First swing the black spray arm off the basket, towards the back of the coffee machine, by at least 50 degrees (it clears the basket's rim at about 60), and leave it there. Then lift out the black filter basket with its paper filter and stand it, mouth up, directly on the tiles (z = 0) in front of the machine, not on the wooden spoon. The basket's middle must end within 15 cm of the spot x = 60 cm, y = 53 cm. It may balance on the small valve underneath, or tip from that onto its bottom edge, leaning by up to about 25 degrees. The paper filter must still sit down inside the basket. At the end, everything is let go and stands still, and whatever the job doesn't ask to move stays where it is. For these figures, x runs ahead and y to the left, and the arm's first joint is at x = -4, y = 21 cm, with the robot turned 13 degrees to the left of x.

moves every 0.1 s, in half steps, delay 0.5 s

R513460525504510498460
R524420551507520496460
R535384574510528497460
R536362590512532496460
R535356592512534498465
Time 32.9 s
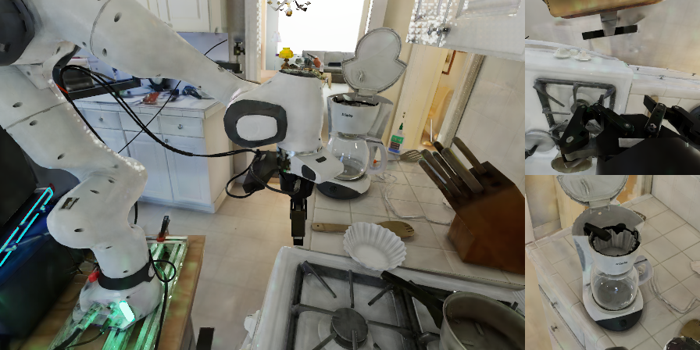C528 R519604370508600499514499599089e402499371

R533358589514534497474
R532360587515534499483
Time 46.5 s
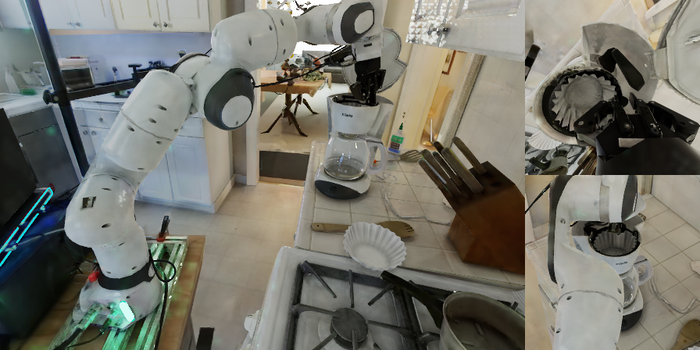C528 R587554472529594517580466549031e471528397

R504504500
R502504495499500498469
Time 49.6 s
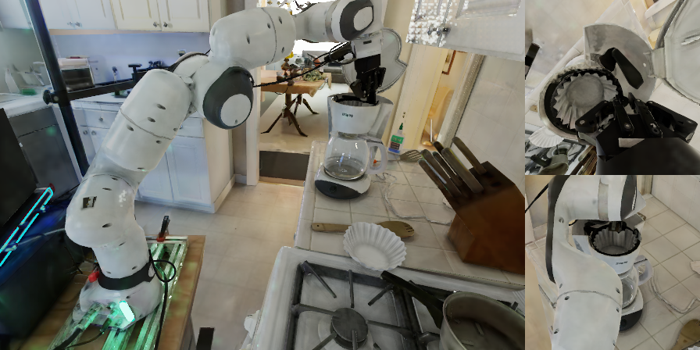C528 R587551471531594517580465549026e471527397

R497454495507500492490
R497454495507500492490
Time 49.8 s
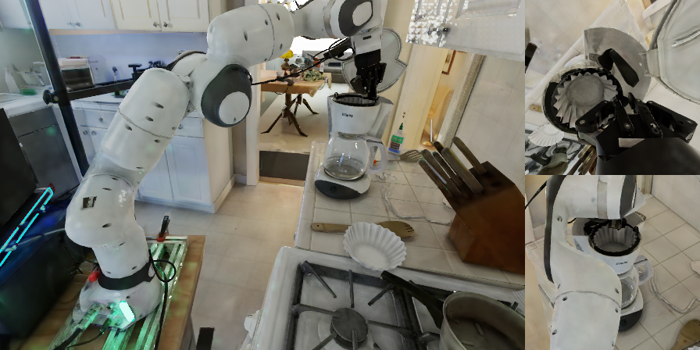C528 R587548471532593518579463549025e470526397

R497454495507500492490
R495454496507500492490
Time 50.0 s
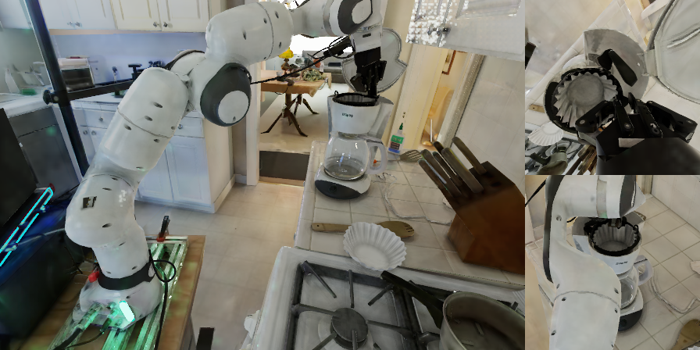C528 R587547471533593518579462549025e470526397

R495456496507500492490
R497462495508500494490
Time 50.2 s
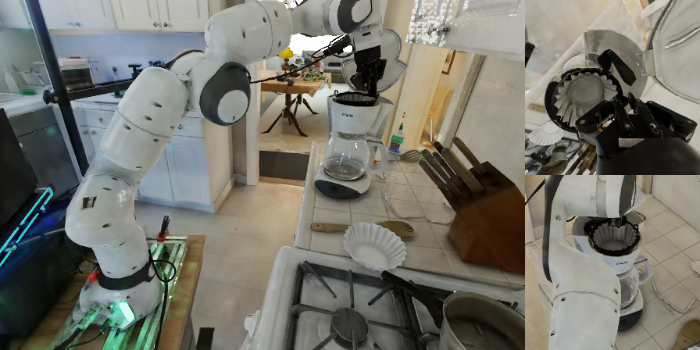C528 R587546471534592518578462549025e469525396

R497468495506500495490
R497472495506500495490
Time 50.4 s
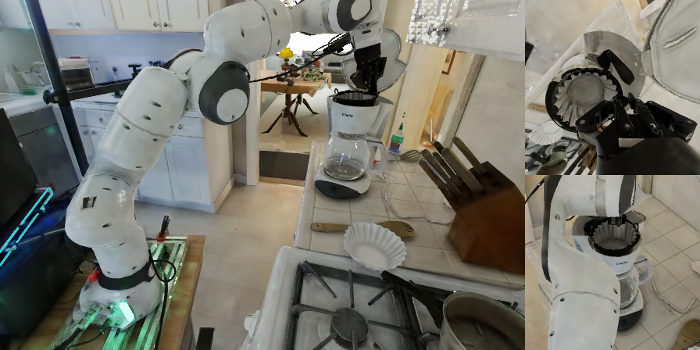C528 R587544471534592518578461549025e469525396

R495474496506500495490
R496474497506500495490
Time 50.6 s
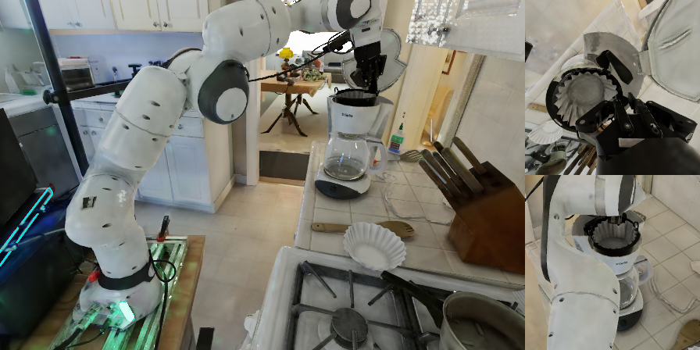C528 R587543471535592519578460549025e469525396

R496476497506500495490
R495482496
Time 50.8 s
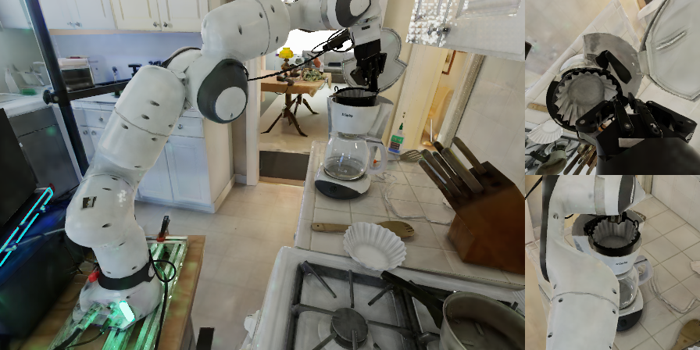C528 R587541471536591519578459548024e469524396

R495488498
R495496498
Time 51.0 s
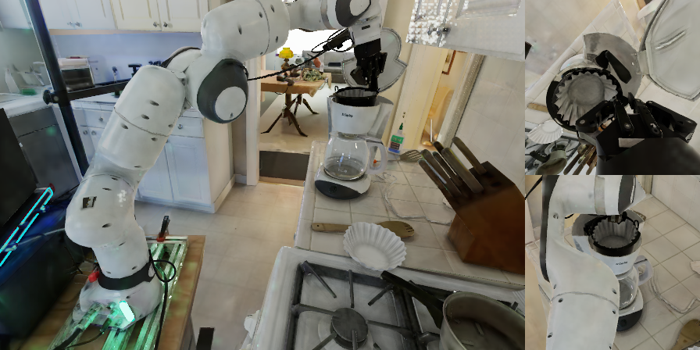C528 R587541471536591519578459548024e468524396

R495506498
R494514501
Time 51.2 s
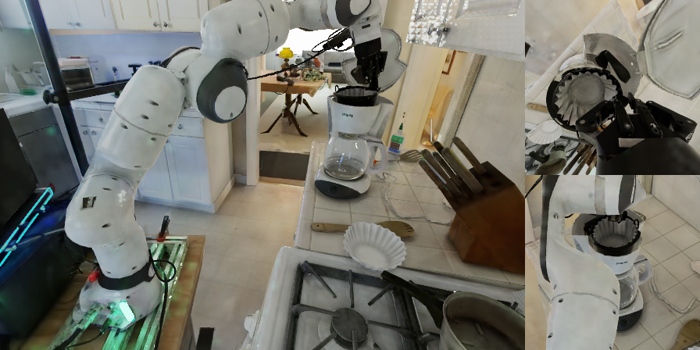C528 R587540471537591520577458548024e468524396

R492516502
R492516502
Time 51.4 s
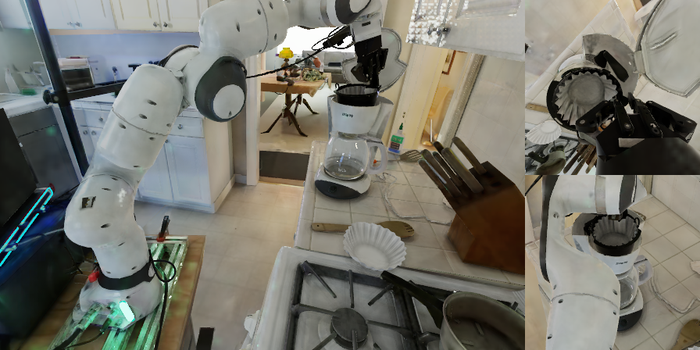C528 R587538471538590521577457547024e468523395

R494516501
R494514501
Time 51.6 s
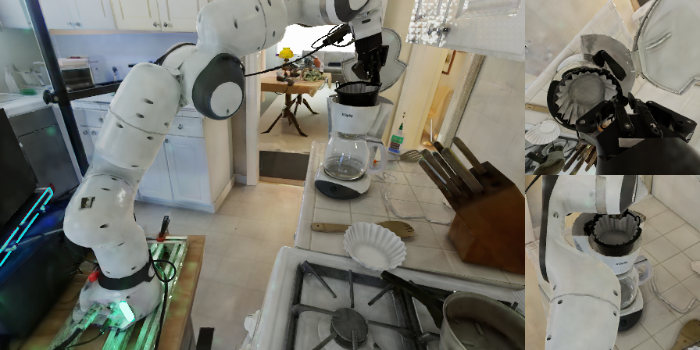C528 R587536470539589522576455547024e467522394

R494514501
R494514501
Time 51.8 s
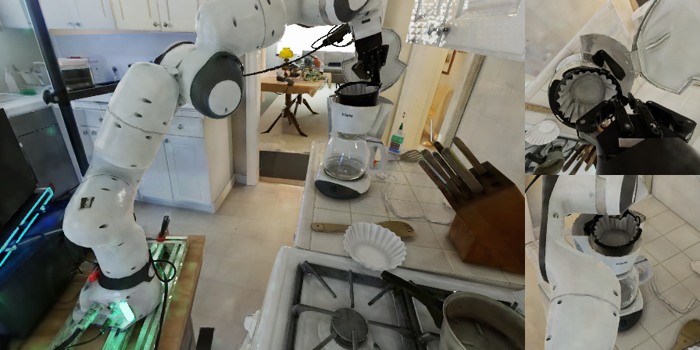C528 R587536470540589522576454547023e466521394

R486488496501500502490
R480460492502500499490
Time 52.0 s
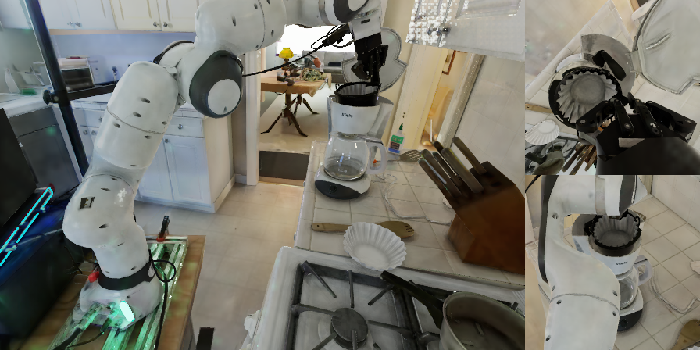C528 R587536470540589522576454547023e466521393

R473434487504500495490
R468410483505500493490
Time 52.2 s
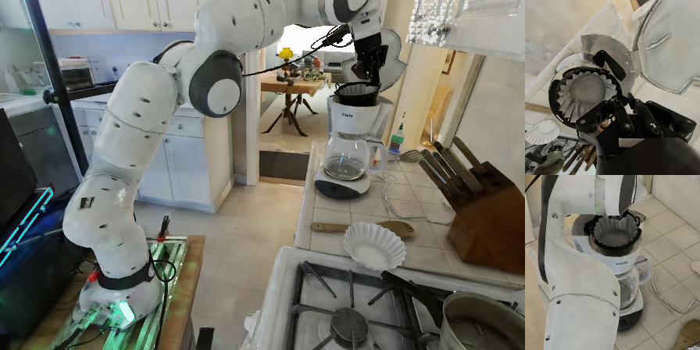C528 R587536470540589522576454547023e466521393

R466398477505500493490
R465398473504500491490
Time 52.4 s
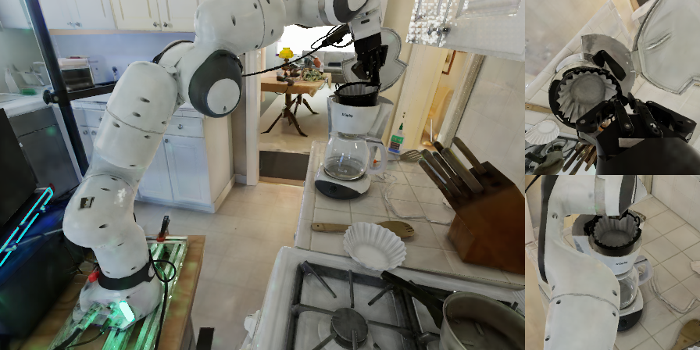C528 R587536470540589522576454547023e466521393

R472426447503506496490
R480454423499510503490
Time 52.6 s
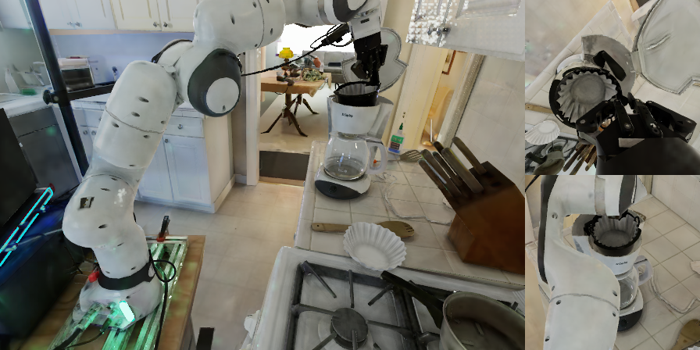C528 R586535470540589523576454547023e465520393

R486476405497516508490
R492490398496518509490
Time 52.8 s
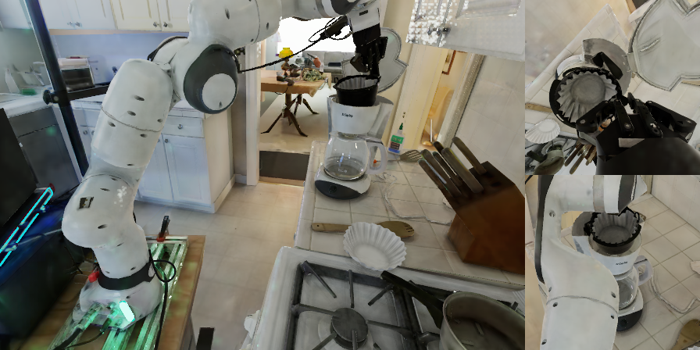C528 R585529469542587524575451546023e463518392

R493496397494520510490
R493498395495520512490
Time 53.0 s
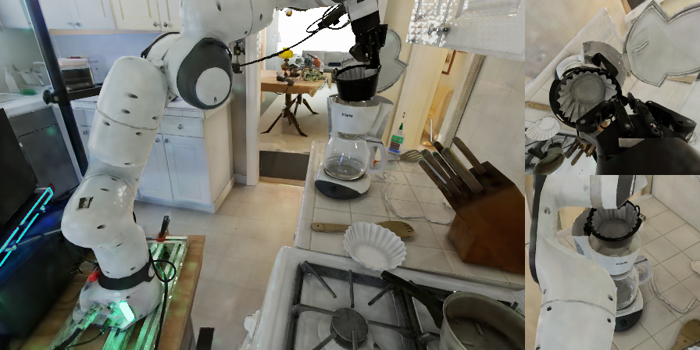C528 R583521468545586526573448544023e461516391

R490496424496516509490
R488494425497518508490
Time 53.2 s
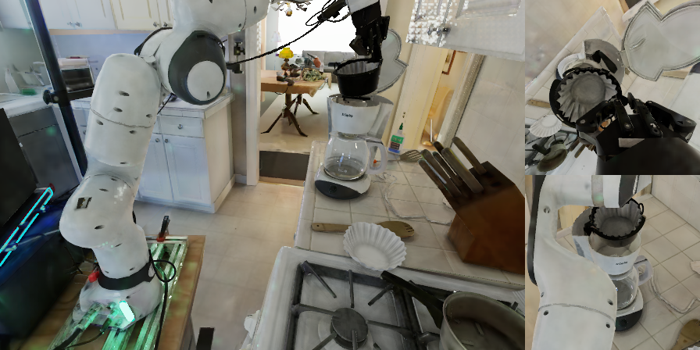C528 R582518463546585525574448542023e459514388

R488494421497518508490
R487494407498522510490
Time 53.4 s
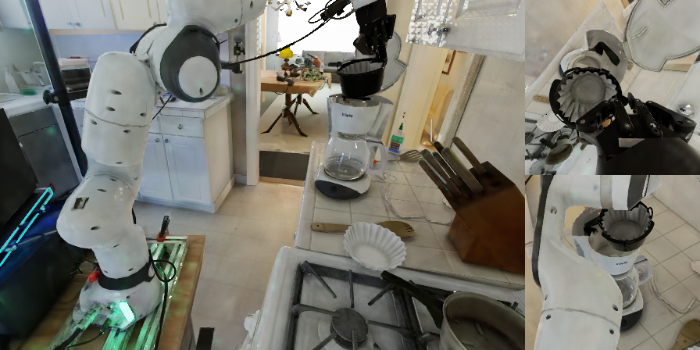C528 R583518455545586522577449539023e458512386

R488492425497518508490
R490500424498520510490
